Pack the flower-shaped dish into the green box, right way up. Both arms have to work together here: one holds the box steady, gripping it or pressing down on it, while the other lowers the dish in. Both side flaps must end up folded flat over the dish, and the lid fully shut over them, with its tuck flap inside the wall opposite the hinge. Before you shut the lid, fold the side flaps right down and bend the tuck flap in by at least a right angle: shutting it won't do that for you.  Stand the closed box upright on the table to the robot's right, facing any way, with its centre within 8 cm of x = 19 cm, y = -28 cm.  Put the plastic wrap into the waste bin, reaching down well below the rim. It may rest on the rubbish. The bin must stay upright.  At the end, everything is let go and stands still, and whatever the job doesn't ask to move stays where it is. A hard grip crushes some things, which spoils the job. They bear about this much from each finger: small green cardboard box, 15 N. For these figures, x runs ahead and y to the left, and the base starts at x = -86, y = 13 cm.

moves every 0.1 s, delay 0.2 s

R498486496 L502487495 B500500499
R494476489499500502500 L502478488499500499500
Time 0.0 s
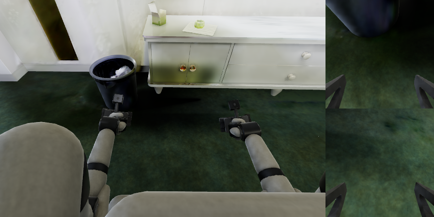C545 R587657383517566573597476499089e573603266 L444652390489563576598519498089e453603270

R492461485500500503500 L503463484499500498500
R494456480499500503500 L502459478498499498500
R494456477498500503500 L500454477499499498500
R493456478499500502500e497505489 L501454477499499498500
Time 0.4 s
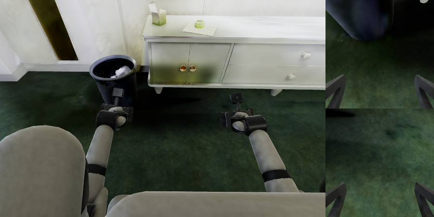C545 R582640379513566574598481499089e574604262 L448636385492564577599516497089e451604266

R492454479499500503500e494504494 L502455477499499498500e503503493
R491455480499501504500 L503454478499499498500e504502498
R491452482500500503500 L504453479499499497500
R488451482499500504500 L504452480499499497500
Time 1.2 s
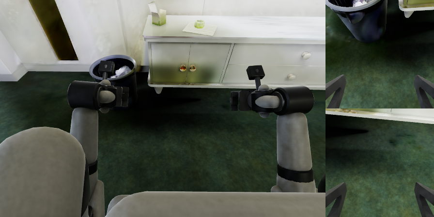C545 R574598364506566575600492499089e574603263 L454596368498566575600507497089e451602267

R499482495498498502500 L495480492499499500500
R502490494496502498500 L496489493498497502500
R497495493498502498500 L500497495498498501500
R498479494497499502500 L500478494497501498500
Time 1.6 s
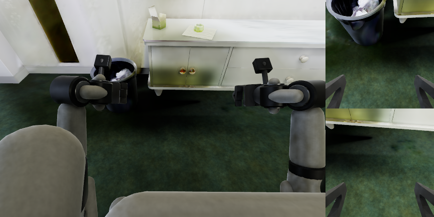C546 R575595363503566575600493501089e578601264 L455594365498566575600506497089e451601266

R499480494496500502500 L499479493497500499500
R501485496499502499500 L497485496
R501494496501502498500 L500496494501498501500
R499501492500501498500 L497500494
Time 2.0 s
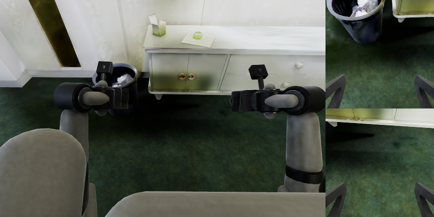C546 R576600358503567574600495500089e578603257 L457599360500566575600504497089e452602258

R498481493496499501500 L499480492496501499500
R498481494497499502500 L499479492497500500500e499471495
R499483497502501500500 L498484495502498501500
R499495493502502498500 L499496494
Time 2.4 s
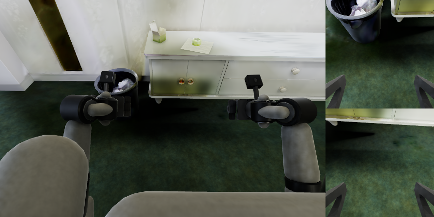C546 R574607358501568573600497502089e579606253 L457605359500567574600503497089e451605254

R497482492496499501500 L499482491495501499500
R499480493497499501500 L499480492497501499500
R500482497502501499500 L499482495502498501500
R500495492501502498500 L499496493
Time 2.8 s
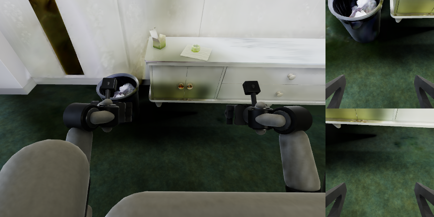C546 R573609355499567574600498503089e580605248 L457608355500567575600502499089e452604247

R497484492495499502500 L501483491496501499500
R499481494497500501500 L498480493498501499500
R498483496502501499500 L497484493501498502500
R499494492 L497495493500498503500
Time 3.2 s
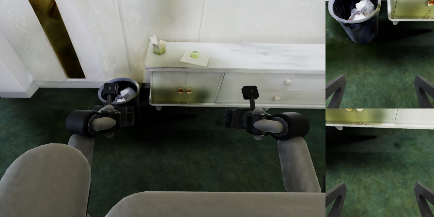C545 R568609355500568574600499500089e575601245 L454608356503567574600499497089e445600246

R498485492496498502500 L501483492496502498500
R499482494498500501500 L498481493498500499500e496472493
R500485494501502498500 L496485493501497503500
R500494492500502498500 L499496492500498503500
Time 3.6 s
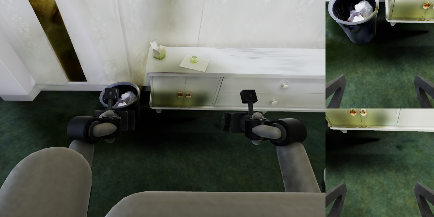C547 R570614350499567574600501501089e579602239 L458613351503567574600498497089e448601240

R498489491497499501500 L500489491498501500500
R499486493499501499500 L500486493499500500500
R498480494499500501500 L498480493499500500500
R497485490499501500500 L498486491499499501500
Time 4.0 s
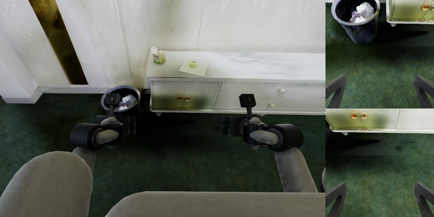C546 R571623349500566575600500500089e580607237 L461622350503566575600498497089e449606238

R498491493 L498491494
R501499494 L498498495e505491495
R501501497 L497502497e505498498
R501503498 L500504497
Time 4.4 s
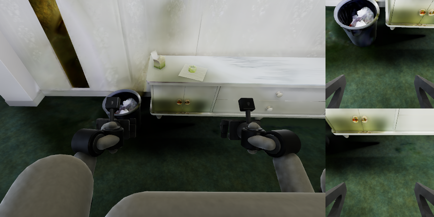C546 R568626347500566575600501498089e577607234 L458625349502565576600500498089e446606236

R501503498 L500503498
R501503498 L499503498
R500503498 L499502498
R500502499 L498501499
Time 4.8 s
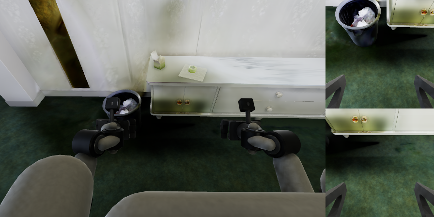C546 R565625348501566575600501499089e574606235 L456625350502566575600499498089e444606236

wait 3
B505500500
B510501499
B515501500
B518501500
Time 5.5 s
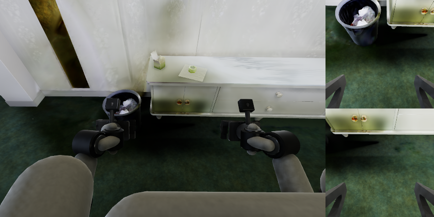C546 R565625348501567575600500499089e574606236 L456625350502566575600499498089e444606237

B519501500
B519502500
B519502500
B519502500
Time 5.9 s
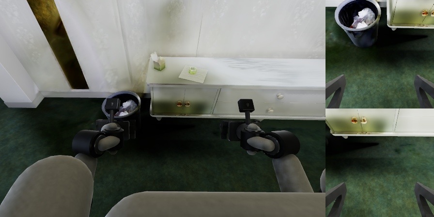C547 R571628349500567575600500500089e582608236 L462627349501566575600499499089e451608236

B519502500
B519502500
B519502500
B519502500
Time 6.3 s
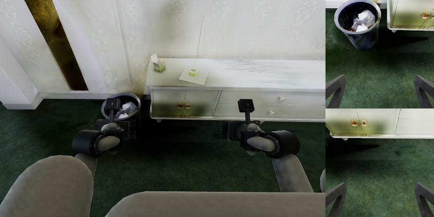C545 R569626349502567575600500497089e576607236 L459626352503566575600499496089e446606239

B519502500
B519502500
B519502500
B519502500
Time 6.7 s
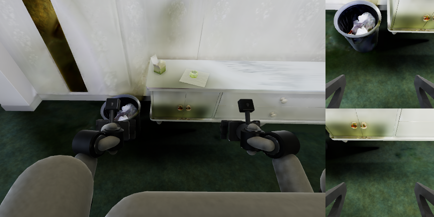C545 R568625351499567575600500500089e580605238 L459624351500566575600499500089e449605237

B519502500
B519502500
B519502500
B519501500
